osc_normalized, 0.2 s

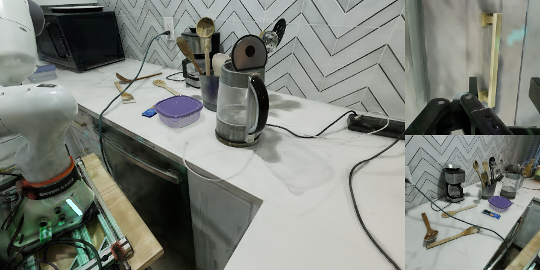R 551 -52 -85, 17 -83 -53, -10 52 -85, 54. Camera -599 -59 403, 63 -53 -57, -66 -75 -2

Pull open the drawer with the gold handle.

[0.059, -0.152, -0.097, -0.009, -0.004, -0.002, 0.03]
